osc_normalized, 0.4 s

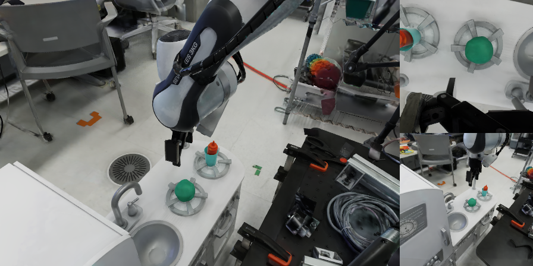R 610 3 220, 0 0 -100, -27 96 0, 88. Camera 264 426 808, 41 -60 -68, -82 -57 0

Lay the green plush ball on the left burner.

done
